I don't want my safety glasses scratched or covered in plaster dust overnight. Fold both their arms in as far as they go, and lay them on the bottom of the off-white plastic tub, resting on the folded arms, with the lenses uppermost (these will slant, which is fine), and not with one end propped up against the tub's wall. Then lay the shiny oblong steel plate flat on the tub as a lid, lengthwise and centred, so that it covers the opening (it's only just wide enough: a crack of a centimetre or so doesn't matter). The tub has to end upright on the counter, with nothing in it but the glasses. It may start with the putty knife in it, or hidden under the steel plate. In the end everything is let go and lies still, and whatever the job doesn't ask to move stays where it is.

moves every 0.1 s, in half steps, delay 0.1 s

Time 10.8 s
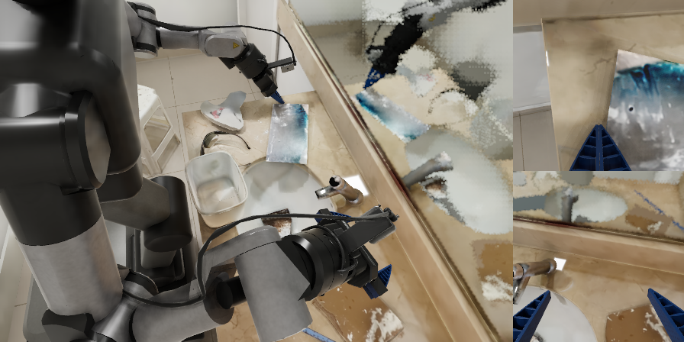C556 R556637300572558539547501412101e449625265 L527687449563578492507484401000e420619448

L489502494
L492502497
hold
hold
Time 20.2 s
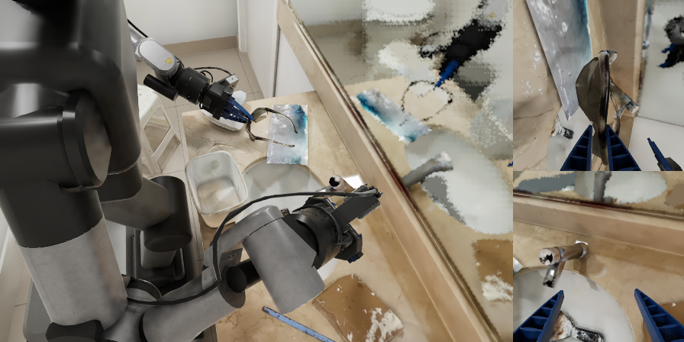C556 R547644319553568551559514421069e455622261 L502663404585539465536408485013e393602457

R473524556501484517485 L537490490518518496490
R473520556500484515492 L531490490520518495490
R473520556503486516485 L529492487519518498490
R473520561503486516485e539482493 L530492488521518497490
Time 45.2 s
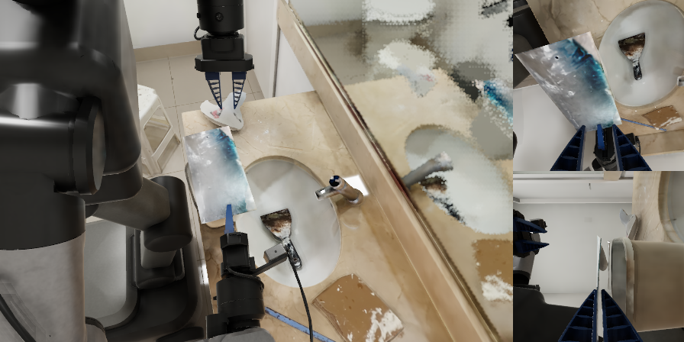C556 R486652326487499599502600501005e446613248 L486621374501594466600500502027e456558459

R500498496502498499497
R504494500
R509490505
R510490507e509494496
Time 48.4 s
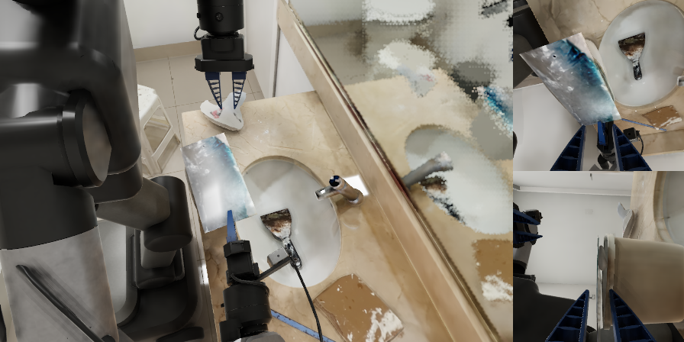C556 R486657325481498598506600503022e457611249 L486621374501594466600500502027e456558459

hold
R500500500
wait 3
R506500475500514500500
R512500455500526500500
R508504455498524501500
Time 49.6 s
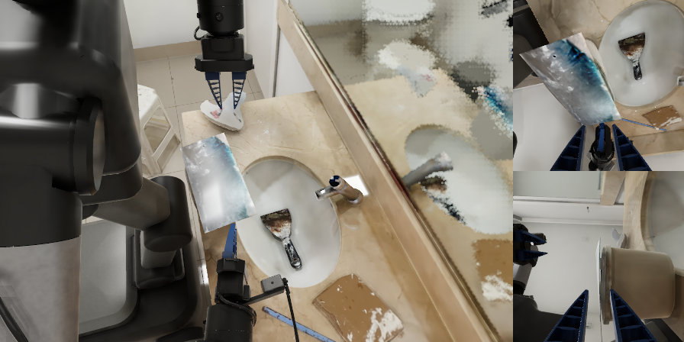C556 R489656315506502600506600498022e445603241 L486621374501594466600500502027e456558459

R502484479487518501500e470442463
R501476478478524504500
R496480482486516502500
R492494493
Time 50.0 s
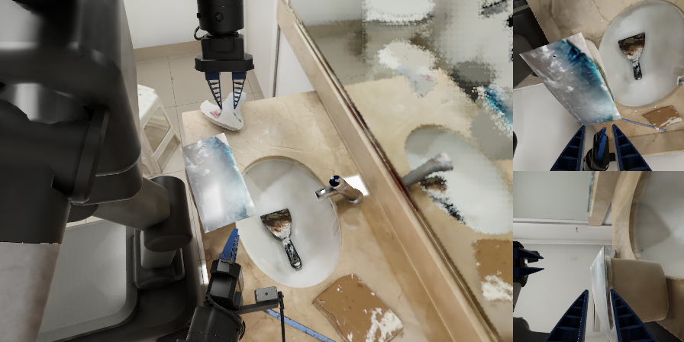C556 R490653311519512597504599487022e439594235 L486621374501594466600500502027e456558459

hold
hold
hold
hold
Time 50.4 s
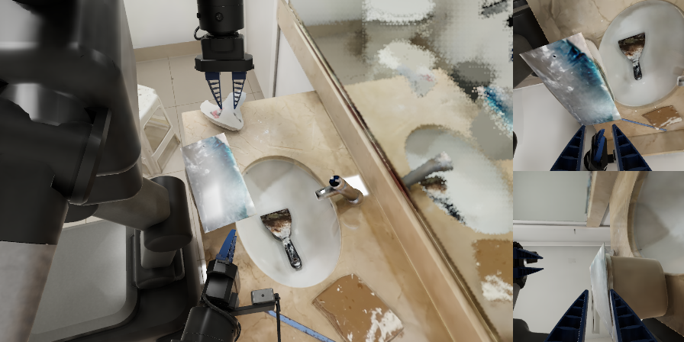C556 R490653311519512597504599487022e438592235 L486621374501594466600500502027e456558459

hold
hold
hold
hold
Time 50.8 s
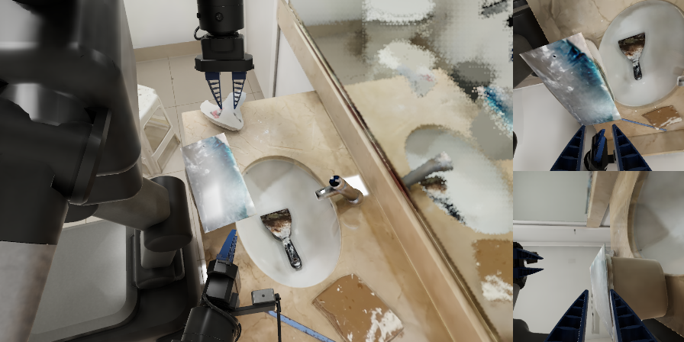C556 R490653311519512597504599487022e438592235 L486621374501594466600500502027e456558459

hold
hold
hold
hold
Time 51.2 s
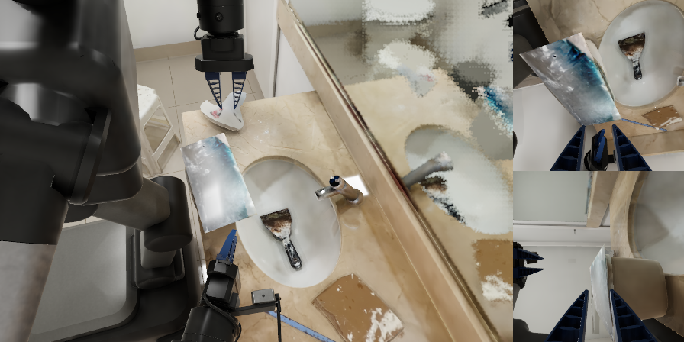C556 R490653311519512597504599487022e438592235 L486621374501594466600500502027e456558459

hold
hold
hold
hold
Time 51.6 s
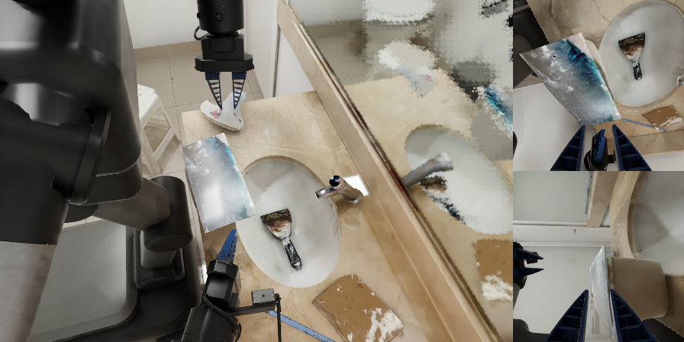C556 R490653311519512597504599487022e438592235 L486621374501594466600500502027e456558459

done
